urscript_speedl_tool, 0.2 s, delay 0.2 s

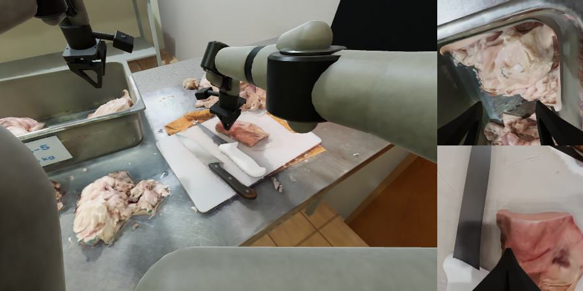R 33 457 511, 0 100 1, 58 -1 82, 0. L -304 289 509, -3 99 10, 18 10 -98, 51. Base. Camera 502, 1 73 69, 100 -2 0

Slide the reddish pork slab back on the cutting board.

speedl(in_tool([0.003, -0.005, 0.006, 0.01, 0.00, -0.01]), a=5) # right
rq_move(255) # right
speedl(in_tool([0.000, 0.000, 0.000, 0.00, 0.00, 0.00]), a=5) # left
rq_move(110) # left
set_base([0.000, 0.000, 0.01])
